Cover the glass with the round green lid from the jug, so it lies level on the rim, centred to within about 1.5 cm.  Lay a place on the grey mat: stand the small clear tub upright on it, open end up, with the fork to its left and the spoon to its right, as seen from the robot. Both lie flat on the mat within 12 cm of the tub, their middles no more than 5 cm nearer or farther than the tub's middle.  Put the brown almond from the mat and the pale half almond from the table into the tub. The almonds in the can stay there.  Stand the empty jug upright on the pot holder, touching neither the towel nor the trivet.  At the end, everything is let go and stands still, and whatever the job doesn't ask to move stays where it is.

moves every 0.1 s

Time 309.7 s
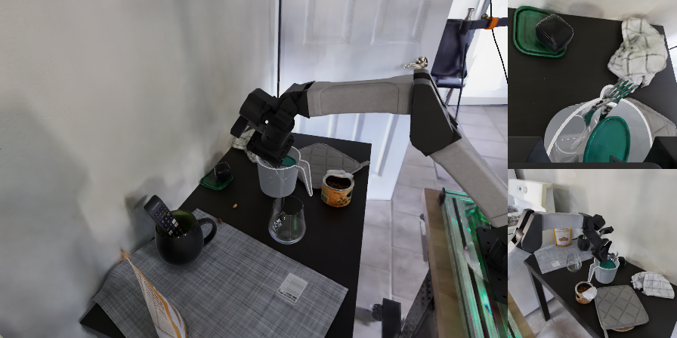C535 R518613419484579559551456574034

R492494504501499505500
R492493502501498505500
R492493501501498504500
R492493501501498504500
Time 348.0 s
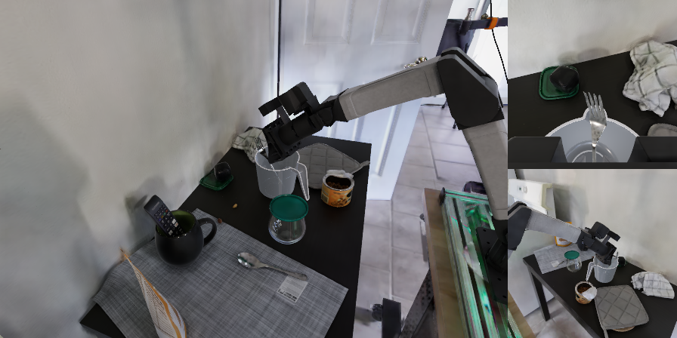C535 R513615425441565548563500578019

R489507509502499503500
R489508509502499502500
R491509507
R493508505
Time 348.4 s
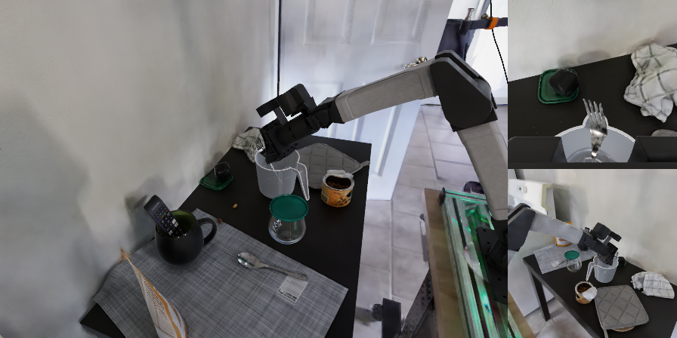C535 R512616426440564548563500578019

R495505504
R495503504
R495503504
R495503504
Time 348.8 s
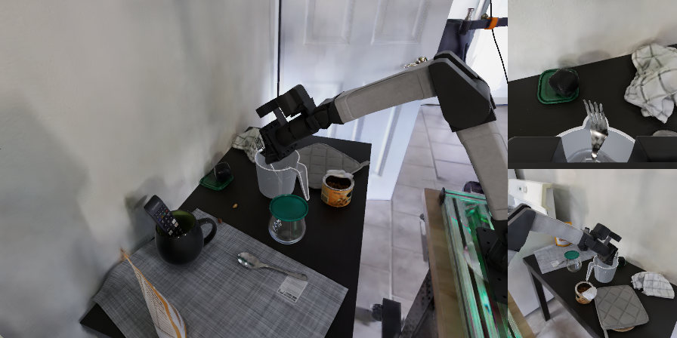C535 R511617426440564548562500578019

R496503503
R498503502
hold
hold
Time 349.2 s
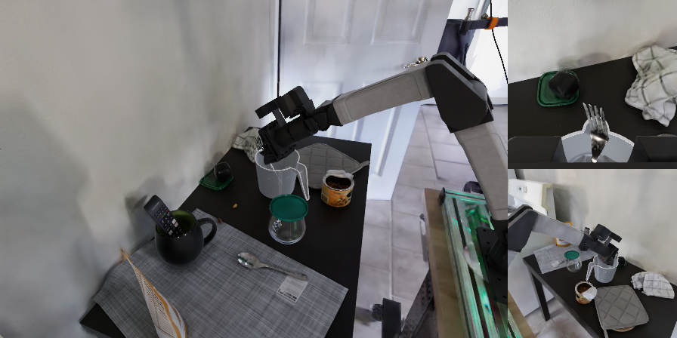C535 R510617427439563548562500578019

hold
hold
R501502499
R501502499
R501502499
R501502499
R501502499
R501502499
R501502499
R501502499
R501502499
R501502499
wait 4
R501501499499501500495
R501501499499501500495
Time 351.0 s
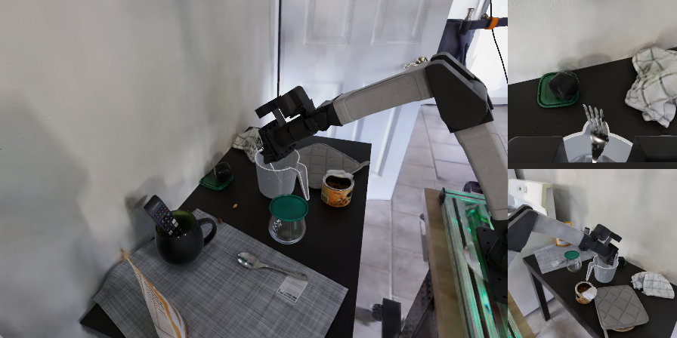C535 R510617427439563548562500578014

R501502499499500500491
R501501499499500500495
R501501499499500500494
R501501500499501500495
